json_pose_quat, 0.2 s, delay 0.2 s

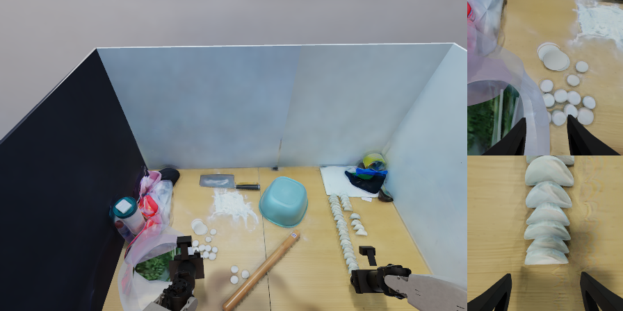R 387 -381 40, 26 1 -97, 0 -100 -1, 62. L 450 211 125, 76 7 -64, 8 -100 0, 36. Base. Camera 157 61 927, 68 0 -73, 0 -100 0
{"right": {"position": [0.387, -0.381, 0.040], "rotation": [0.003, -0.991, 0.000, -0.131], "gripper": 0.062}, "left": {"position": [0.450, 0.211, 0.125], "rotation": [0.019, -0.906, -0.037, -0.422], "gripper": 0.036}, "base": [0.000, 0.000, 0.000]}

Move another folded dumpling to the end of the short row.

{"right": {"position": [0.388, -0.382, 0.036], "rotation": [0.002, -0.991, -0.001, -0.131]}}
